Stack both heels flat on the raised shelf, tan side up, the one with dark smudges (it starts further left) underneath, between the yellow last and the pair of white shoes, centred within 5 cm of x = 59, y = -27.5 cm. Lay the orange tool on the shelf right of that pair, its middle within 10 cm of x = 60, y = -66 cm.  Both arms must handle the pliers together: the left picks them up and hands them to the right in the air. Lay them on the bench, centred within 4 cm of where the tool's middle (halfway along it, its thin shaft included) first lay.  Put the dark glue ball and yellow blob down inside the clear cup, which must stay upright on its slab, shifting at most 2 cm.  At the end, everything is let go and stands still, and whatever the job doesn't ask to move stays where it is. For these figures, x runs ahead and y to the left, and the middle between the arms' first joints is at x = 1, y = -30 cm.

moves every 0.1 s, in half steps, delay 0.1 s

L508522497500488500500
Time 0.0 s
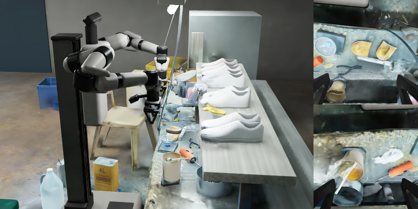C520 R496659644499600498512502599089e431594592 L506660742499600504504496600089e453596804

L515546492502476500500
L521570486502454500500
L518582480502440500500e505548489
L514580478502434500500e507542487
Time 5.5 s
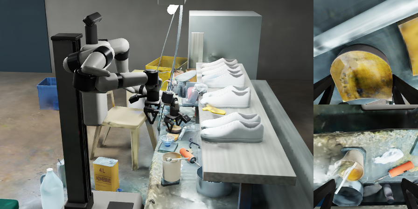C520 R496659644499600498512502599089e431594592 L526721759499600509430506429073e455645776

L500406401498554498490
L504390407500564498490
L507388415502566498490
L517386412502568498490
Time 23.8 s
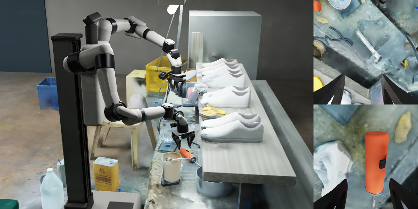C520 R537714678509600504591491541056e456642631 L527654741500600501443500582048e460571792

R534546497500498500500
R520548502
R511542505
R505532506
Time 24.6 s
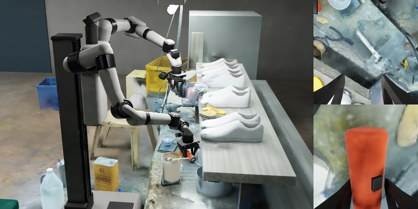C520 R543726677509600504591490541040e461643639 L527654741500600501443500582048e460571792

R498502498500500500483
R498502500500500500483
R498502498500500500483
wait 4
R492482501
R484464502
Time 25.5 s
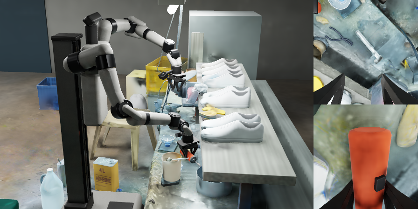C520 R542726677509599504590490542037e460643637 L527654741500600501443500582048e460571792

R465434492
R452416481498504500490
R443404456
R442402440498506502490
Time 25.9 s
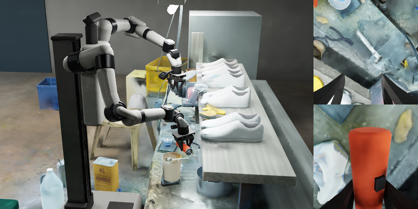C520 R535712677511599505590488541037e454641627 L527654741500600501443500582048e460571792

R454400420496508502490
R469396411496508502490
R486398401496508500490e480410420
R497398398498508500490e484398425
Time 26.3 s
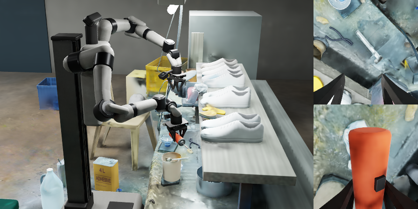C520 R526693664509600505592490537037e446632611 L527654741500600501443500582048e460571792

R513400390496510498490
R525402389496510496490
R531416392498506498490
R537424392498506500490e499422474
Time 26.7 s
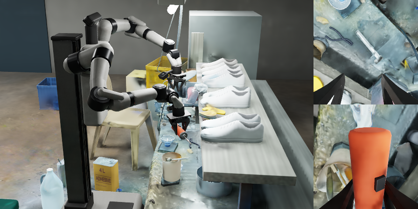C520 R529673641510599504595490531037e443614600 L527654741500600501443500582048e460571792

R550436384498508500490e513434487
R564438383498508498490
R577452393498506496490
R579466409500504498490
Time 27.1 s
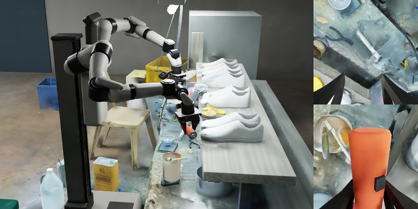C520 R540663617509600502596490525037e446606599 L527654741500600501443500582048e460571792

R577486430e566494535
R576494438500502498490e575488545
R570494457
R562498478
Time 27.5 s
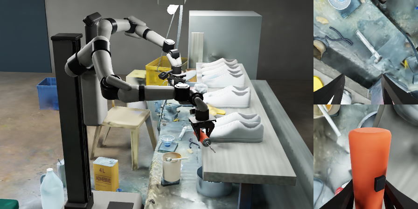C520 R551665603508600501597492523037e456606605 L527654741500600501443500582048e460571792

R546500493
R532504501
R521496504e524482520
R515488505e513480509
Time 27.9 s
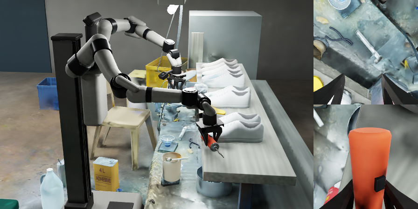C520 R558669600508600501597492523037e465606612 L527654741500600501443500582048e460571792

R510480503
R510480501
R508484501
R506484501
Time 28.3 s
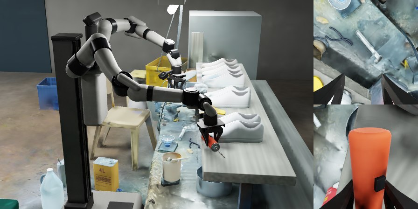C520 R558669600508600501597491524037e466605613 L527654741500600501443500582048e460571792

R506486499
R504492500
hold
hold
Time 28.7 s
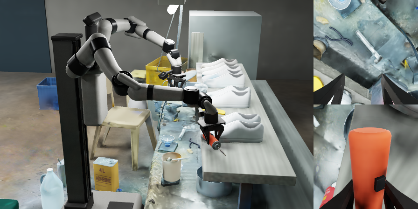C520 R559667601510599502597490524037e466604613 L527654741500600501443500582048e460571792

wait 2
R498524500
R498546500
R496554502
R495550509
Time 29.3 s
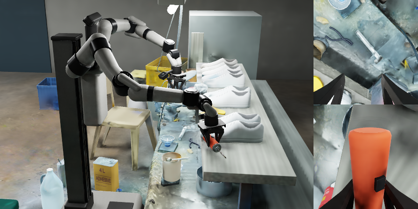C520 R559671600510599501597490524037e467605613 L527654741500600501443500582048e460571792

R499526506502500502518
R502506504502500500518e509498507
R503502506500498500516
R498506504
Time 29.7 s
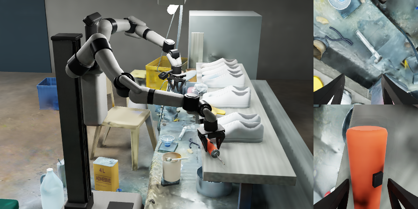C520 R560674600510599502597490523053e468607615 L527654741500600501443500582048e460571792

R494512505
R494514505
R496512502
R496508502
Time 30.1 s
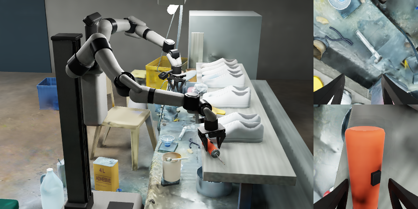C520 R560674600510599502597490524054e468606615 L527654741500600501443500582048e460571792

hold
hold
hold
hold
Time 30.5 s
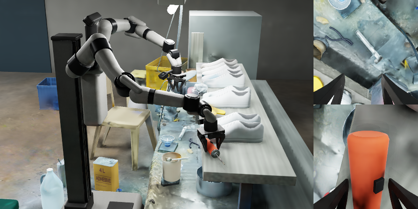C520 R559676601509600502596491524054e468606615 L527654741500600501443500582048e460571792

hold
R500476500
R498456498
R487446491
R476446484
R449460477498502504500
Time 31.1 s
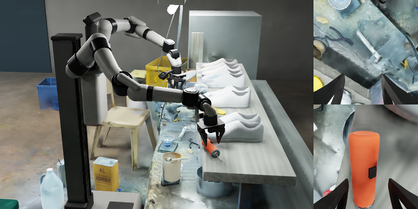C520 R559668602511599503596489525054e464604611 L527654741500600501443500582048e460571792

R431470471497502506500
R403494458497504508500e420454442
R387514453497504508500e412448447
R382534446497504506500
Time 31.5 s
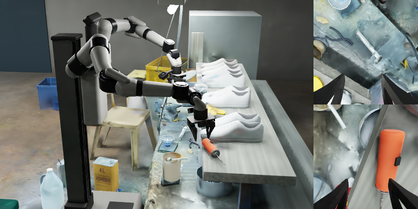C520 R545663599508600503596491526054e452597602 L527654741500600501443500582048e460571792

R384548444495504509500
R386570449497504510500
R391584455497502508500
R401592458499502508500
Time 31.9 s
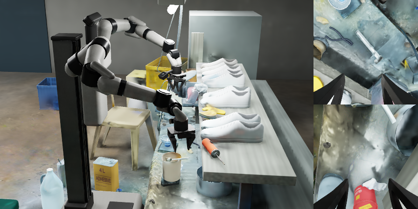C520 R522675589504600501597496524054e437591595 L527654741500600501443500582048e460571792

R405598459497500508500
R414604463499500506500
R414608461499500506500
R422596464
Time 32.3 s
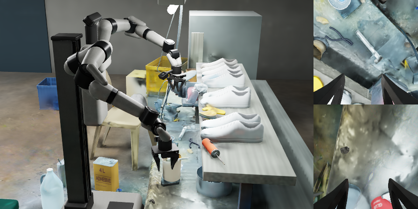C520 R507692583502600500597498524054e433593594 L527654741500600501443500582048e460571792

R431584471
R452558479
R466542485
R485522495
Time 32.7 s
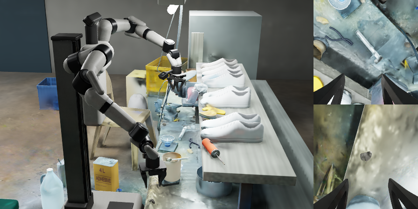C520 R495707577500600499597500524054e431598594 L527654741500600501443500582048e460571792

R496508498
R498504502
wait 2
R504530502
R509558505
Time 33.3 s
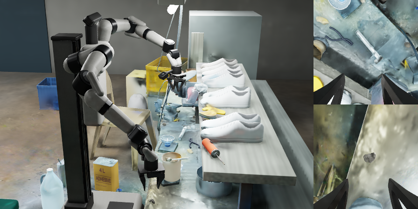C520 R495709576500600499597501524054e432601594 L527654741500600501443500582048e460571792

R503582512
R502588516
R499566508
R499546508
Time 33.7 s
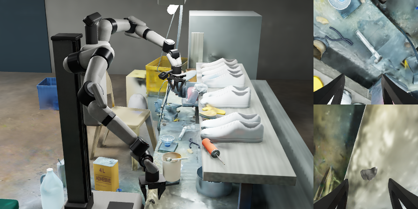C520 R495723577499600499597501524054e435611596 L527654741500600501443500582048e460571792

R502520504500500500460
R504504500500500500460
R502500500500500500468
R500500498500500500485
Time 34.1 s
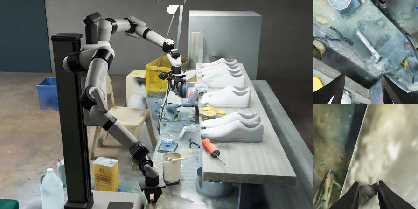C520 R495727578499600500597501524024e436615598 L527654741500600501443500582048e460571792

R500500496498500500485
R502498496498500500485
hold
hold
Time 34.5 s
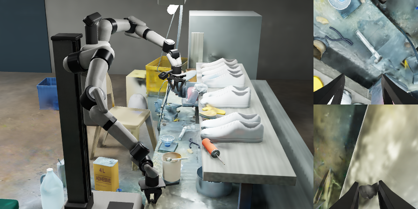C520 R495727578499600500597501524024e436615598 L527654741500600501443500582048e460571792

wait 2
R498484504
R497468508
R487456528
R474454537
R463446574
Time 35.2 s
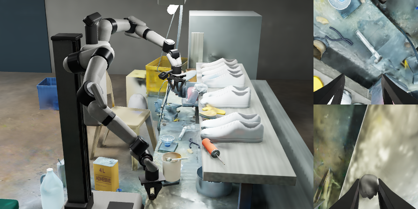C520 R494720585500600500597500525024e433607596 L527654741500600501443500582048e460571792

R462436596
R470438618
R478446619
R487458628
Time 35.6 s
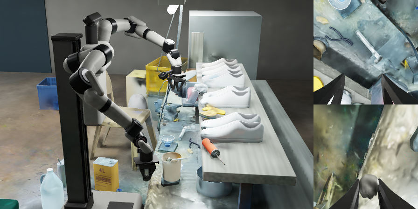C520 R489711605500600499597500525024e429596594 L527654741500600501443500582048e460571792

R496468633
R510478634
R519484645
R527490648
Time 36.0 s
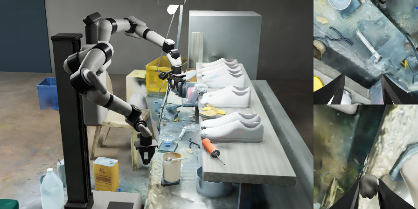C520 R488705630500600498597501524024e430598595 L527654741500600501443500582048e460571792

R533494647
R539496649
R542496651
R547496646
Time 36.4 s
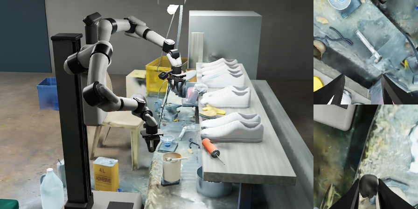C520 R495704658500600498597501524024e441614602 L527654741500600501443500582048e460571792

R549496644e573580585
R553492645e574568597
R551492646
R546492634
